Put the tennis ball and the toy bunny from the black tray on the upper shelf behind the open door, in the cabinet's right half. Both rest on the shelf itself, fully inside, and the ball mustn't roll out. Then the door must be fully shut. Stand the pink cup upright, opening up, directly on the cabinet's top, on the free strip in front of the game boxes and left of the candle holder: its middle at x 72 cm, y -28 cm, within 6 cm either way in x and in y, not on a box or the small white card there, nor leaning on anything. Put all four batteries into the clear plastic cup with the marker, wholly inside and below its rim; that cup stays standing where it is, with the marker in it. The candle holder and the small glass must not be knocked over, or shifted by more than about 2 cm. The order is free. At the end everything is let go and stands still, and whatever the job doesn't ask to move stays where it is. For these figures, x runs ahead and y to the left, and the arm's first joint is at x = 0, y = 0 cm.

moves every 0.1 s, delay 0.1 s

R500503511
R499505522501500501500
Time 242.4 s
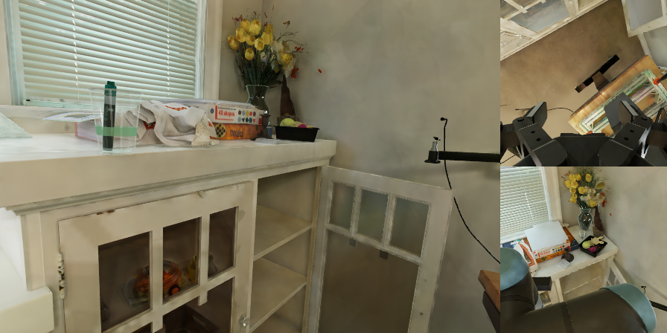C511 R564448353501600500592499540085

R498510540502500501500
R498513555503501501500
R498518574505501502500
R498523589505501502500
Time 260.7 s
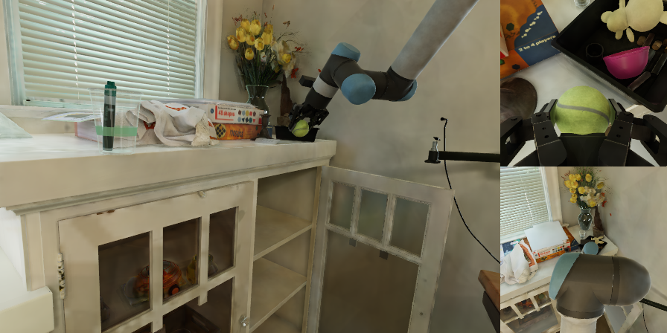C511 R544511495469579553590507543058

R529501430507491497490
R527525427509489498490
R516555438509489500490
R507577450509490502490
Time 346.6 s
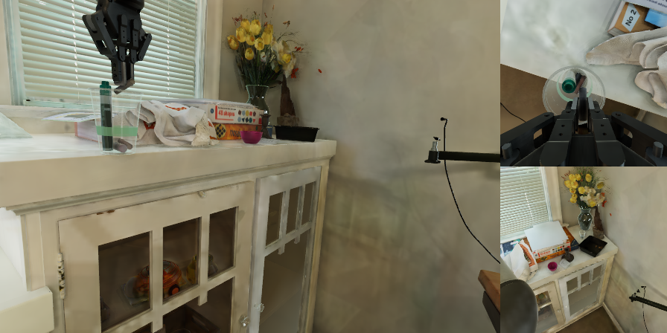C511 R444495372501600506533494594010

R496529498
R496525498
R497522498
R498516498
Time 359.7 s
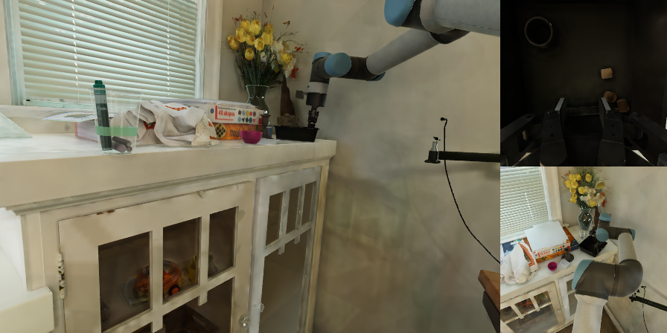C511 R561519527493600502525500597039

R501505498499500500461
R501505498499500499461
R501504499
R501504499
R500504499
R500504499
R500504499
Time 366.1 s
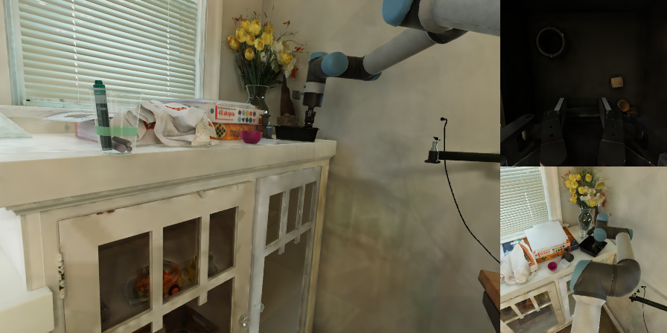C511 R557520525494600500525501597040

R492499499
R495499499
R496499500501500500514
R497499499500500500514
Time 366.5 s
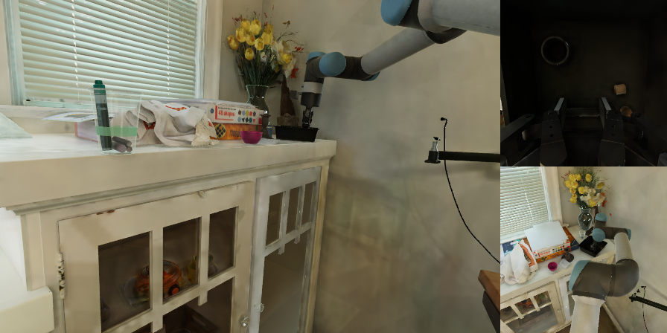C511 R555520525494600501525501597040

R497499499500500500514
R498498499500500500514
R498498499500500500514
R499498500
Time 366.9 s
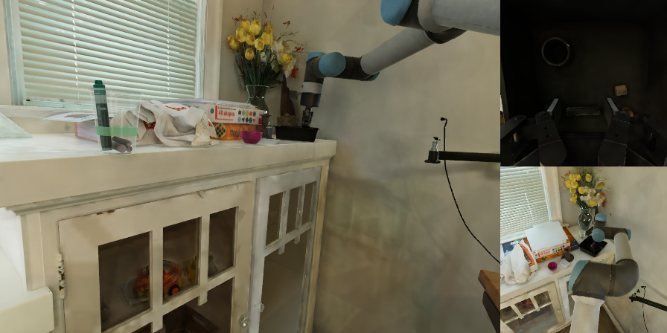C511 R555520525494600501525501597053

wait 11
R500493500
R500487500
R500485500502507501500
R500484499504514502500
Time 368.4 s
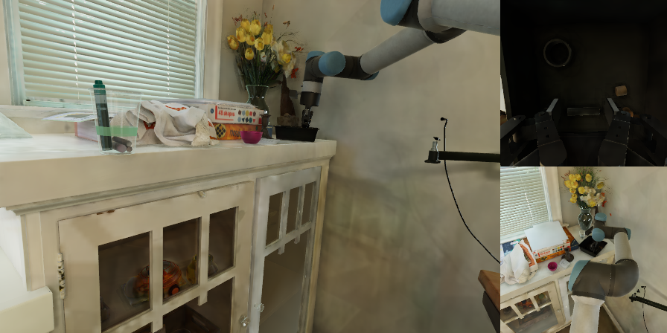C511 R555519524494600501526501597054

R500486499508525503468
R500489498510533504468
R500492497512540505468
R500494496514546506490
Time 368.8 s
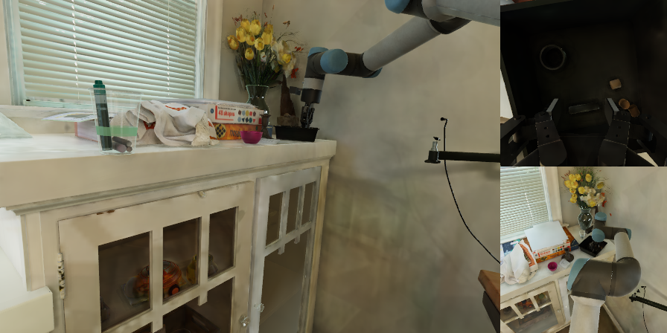C511 R555516524492599509546496589045

R500495495515550507477
R500496495516554508490
R501496495517556508500
R501497494518557508500
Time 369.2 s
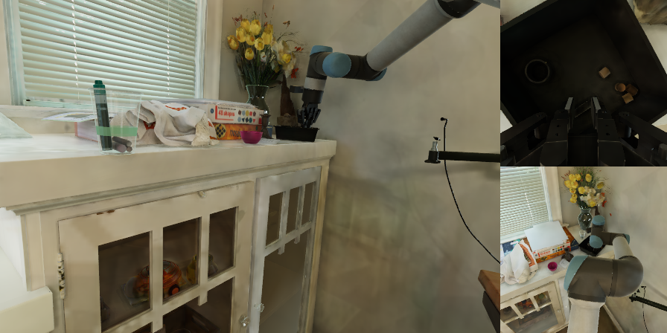C511 R555516524494597522574490566022

R501497494517556508500
R501497494517555508500
R501498495516551507500
R501499495515548507500
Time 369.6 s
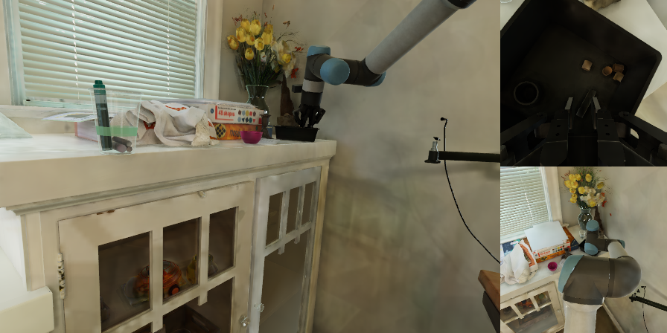C511 R556516523504592538598489518021

R501500497513541506500
R501500497511535505500
R501506500508525503500
R502513503505517502500
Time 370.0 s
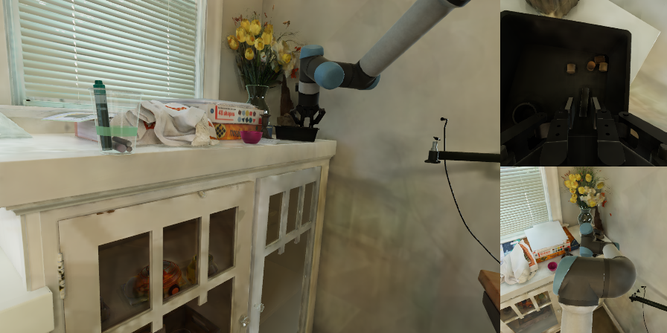C511 R556515522513588545598493483021

R502517504503510501500
R502518506502506501500
R501515504501503500500
R500512503
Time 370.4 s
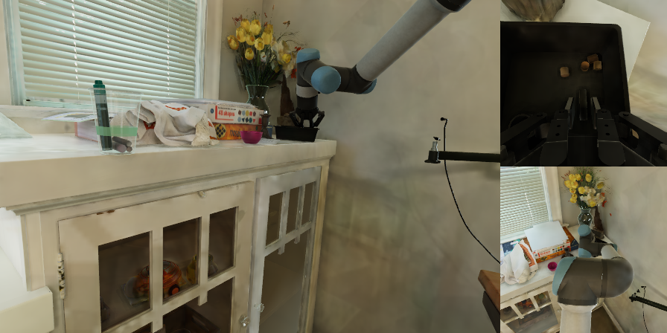C511 R557518523516587546597495475021

R500508501
R500506501
R500505500
R500504500
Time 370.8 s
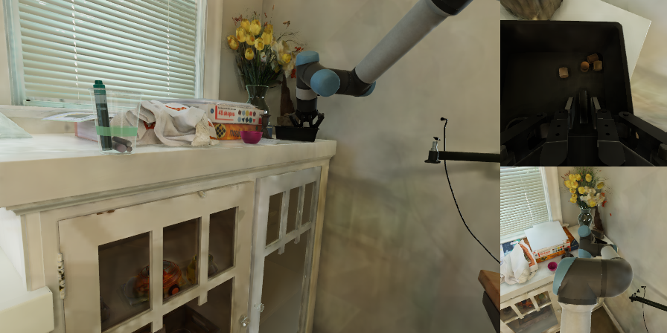C511 R557519524517587546597495474021

R500504499
R499503499
R499502499
hold
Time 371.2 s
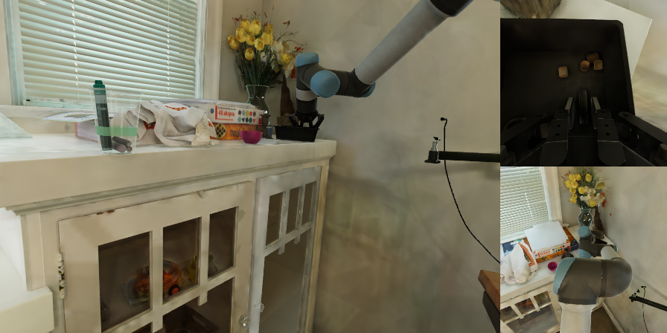C511 R557520524517587546597495474021

hold
hold
hold
R500500500500500500479
R501500500500500500479
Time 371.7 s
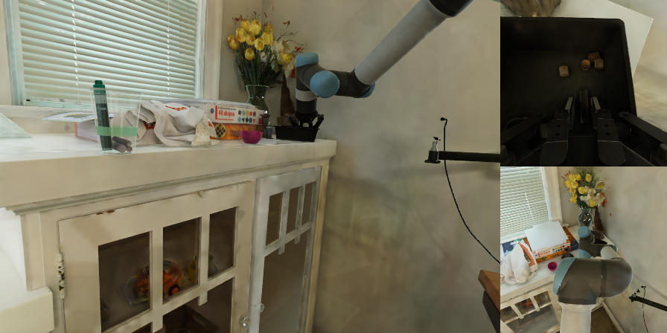C511 R557520524517587546597495474021

R501500500500500500479
hold
R501500500500500500487
R501500500500500500490
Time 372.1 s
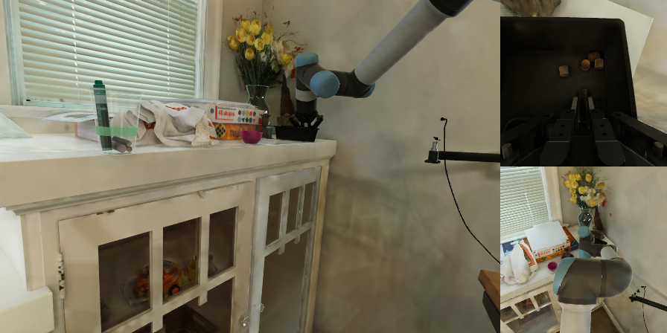C511 R557520524517587546597495474010

R500500500499500500490
R500500500499500500490
hold
hold
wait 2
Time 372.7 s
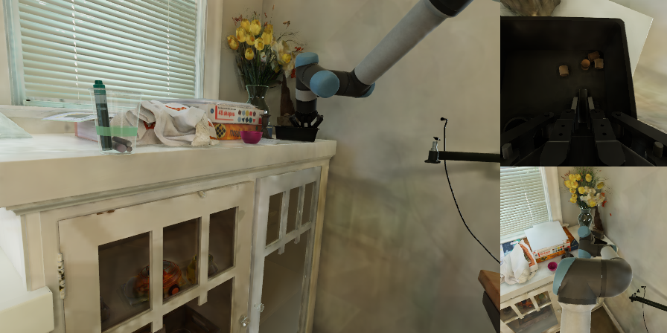C511 R557520524517587546597494474010

hold
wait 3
R500491501
R499482502
R497463503
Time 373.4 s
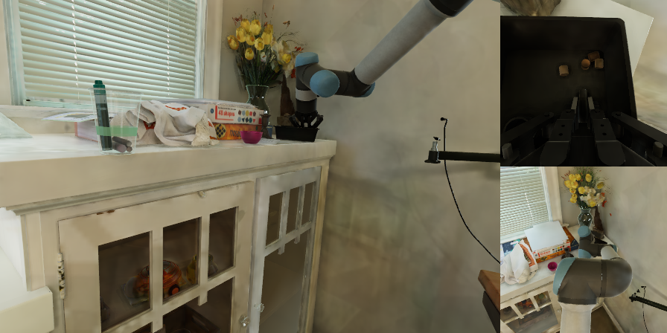C511 R557520524517588545597494475010

R495444504
R487434491499494500490
R479431479498488500490
R467437455495479500490
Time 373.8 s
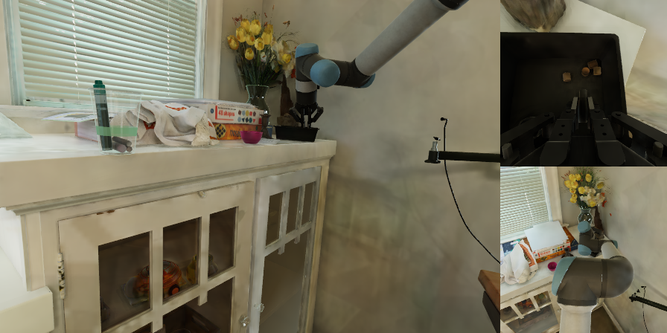C511 R555509523516588544597494477010

R457445436492471499490
R450453420490465499490
R445457410488461499490
R443461405488460498490
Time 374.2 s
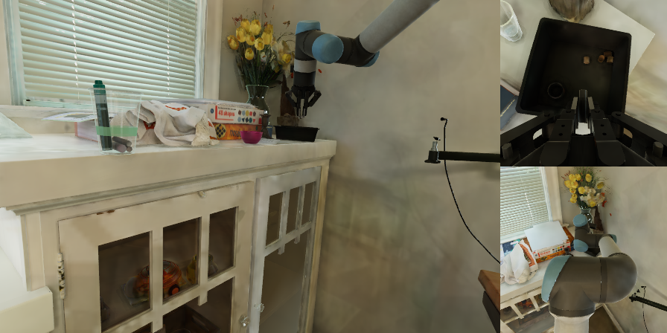C511 R545497508506591541600493501010

R441463403488459498490
R440467402489460497490
R438469402489462497490
R436473402491464496490
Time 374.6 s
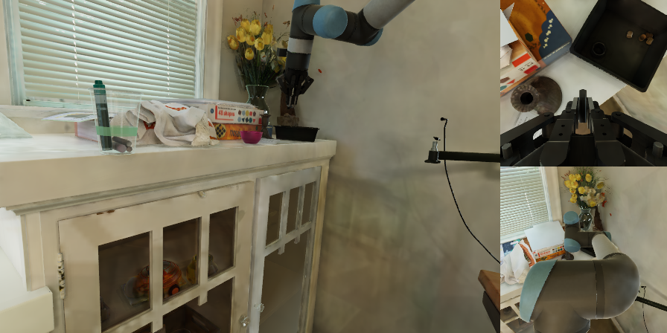C511 R531490486496595531594493534010

R435476403491466495490
R433480404493468495490
R431483404494470494490
R430486405495471494490
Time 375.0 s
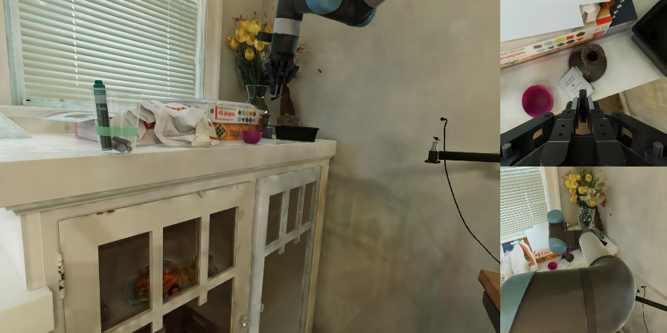C511 R515485463493597522580493559010

R429488405495472493490
R429488406496473493490
R429488407496473493490
R429487407496473493490
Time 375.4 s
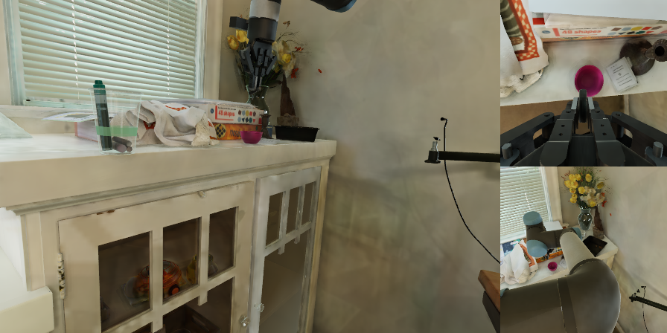C511 R498484441494599516564492576010

R428488408496473493490
R428490408496473493490
R428492408496473493490
R429492408496473493490
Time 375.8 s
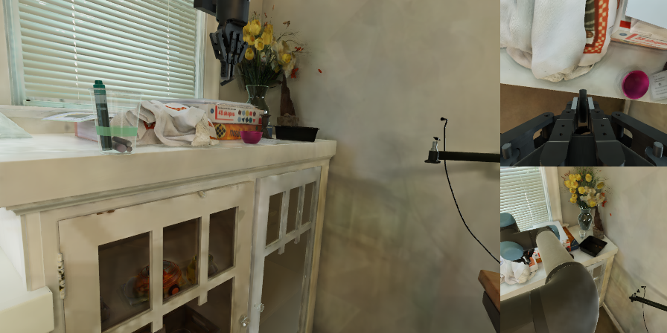C511 R480481419497599511545492589010

R429493408496473493490
R429494408496474493490
R430495409496475493490
R435501415497480495490
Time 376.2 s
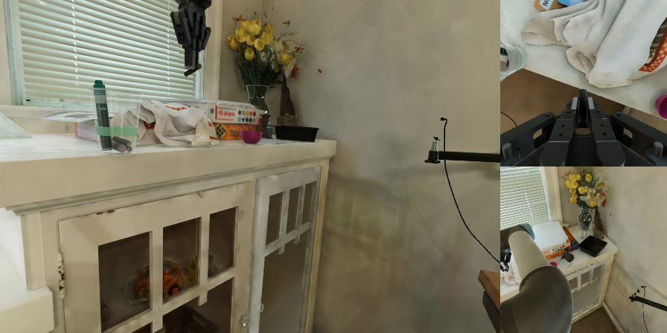C511 R463480397500600507525493597010

R440506421498484496490
R449511433498489497490
R456514443499493498490
R467513457500496499490
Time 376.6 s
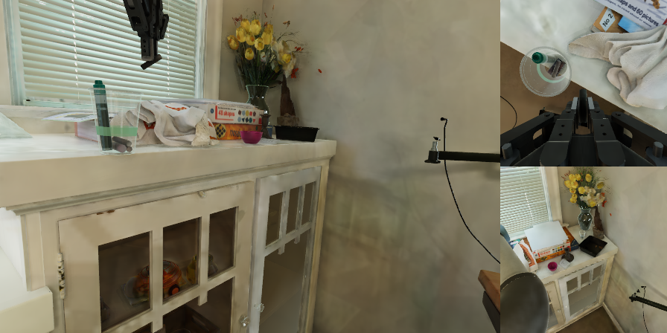C511 R449481380503600505512495599010

R475511468
R484507479
R490504487
R495502493
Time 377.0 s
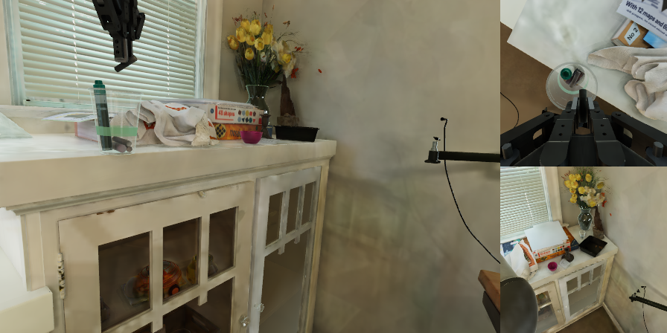C511 R443484373503600505511495599010

R497501496
R498500498
hold
hold
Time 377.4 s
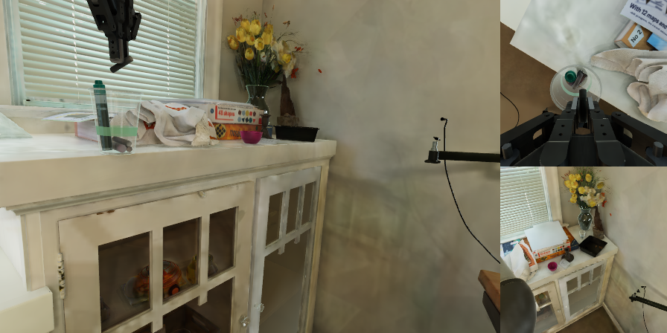C511 R443484372503600505510495599010

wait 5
R500509501501500502490
R500518501504500504490
R500528501504500504490
R500534500504500504490
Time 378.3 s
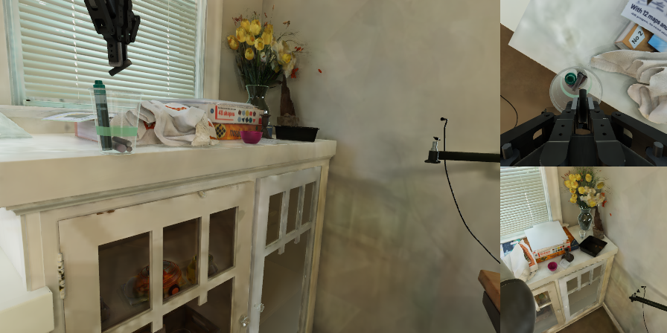C511 R442487372502600507510493599010

R500534500502500503490
R500533499
R501531499
R501531498
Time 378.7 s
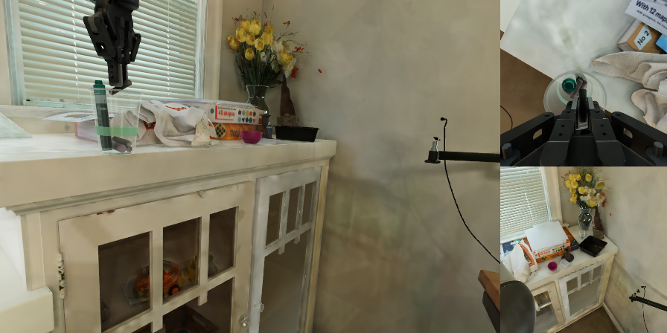C511 R442494372500600508510492599010

R501528498
R501525498
R501519498
R500513498
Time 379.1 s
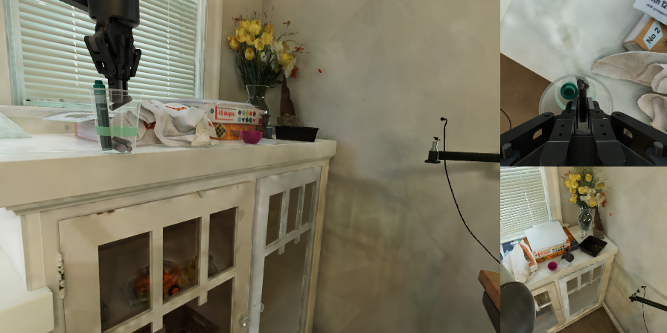C511 R442501372499600509511491599010

R500508498500500500514
R500505499500500500508
R501503499500500500508
R501502499500500500508
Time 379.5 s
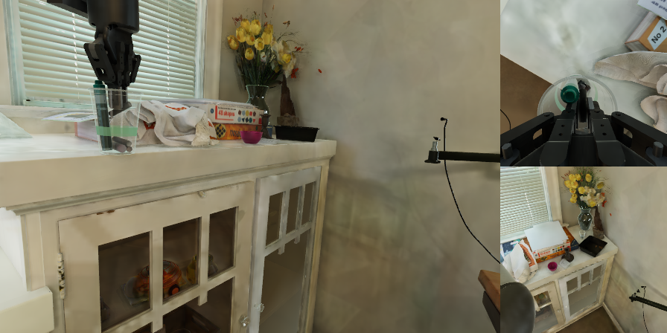C511 R442503371499600509511491599012

R501502499500500500505
hold
hold
hold
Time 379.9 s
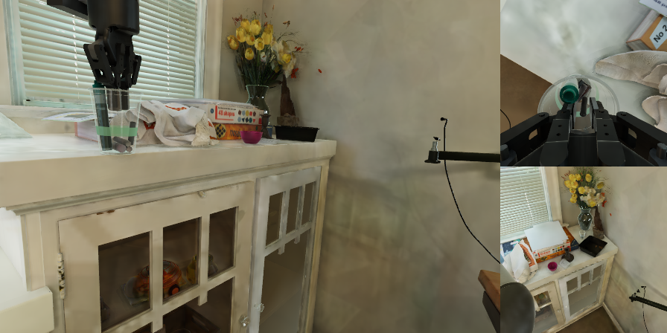C511 R443504371499600509511491599018

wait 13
R500491500
R500484500
R500467499
R500453498
R505442496500500500540
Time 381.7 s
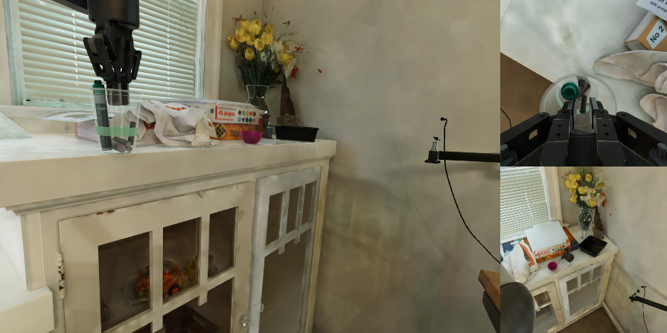C511 R443499371499600509511491599017

R510435495500500500540
R529441490500500500540
R546450486500500500540
R558462484500500500540
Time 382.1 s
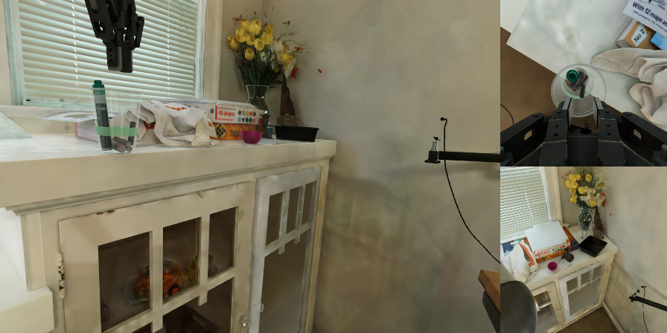C511 R445486370499600509510491599033

R565472483500500500540
R561480484500500500531
R555486486500500500527
R544491489500500500522
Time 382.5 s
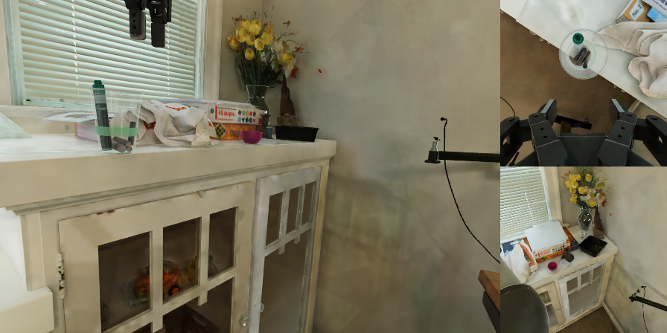C511 R459478366499600509511491599068

R533494492500500500511
R522497496
R513499498
R508500500
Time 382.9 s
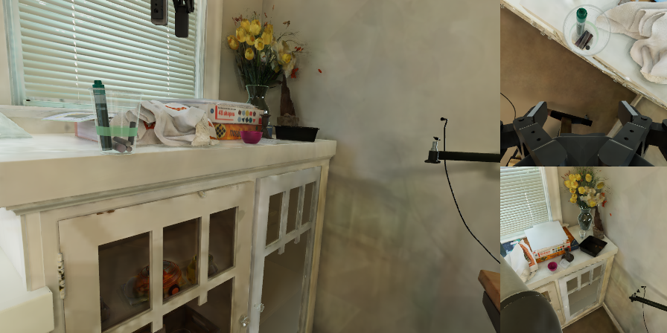C511 R468475363499600509511491599084

R504501500
R503502501
R502502501
R501502501
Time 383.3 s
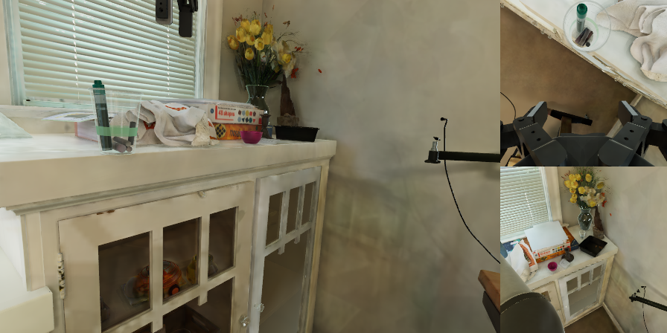C511 R469475363499600509511491599084

hold
hold
hold
hold
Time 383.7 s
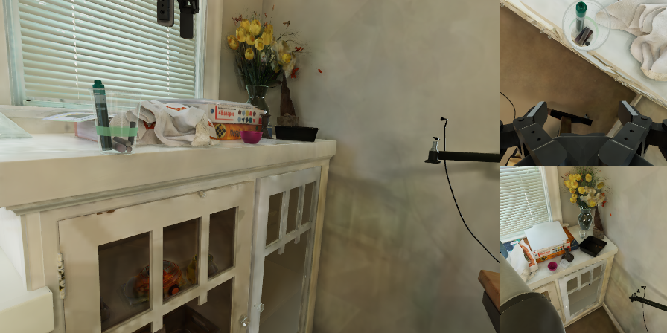C511 R469476363499600509511491599084

hold
hold
hold
hold
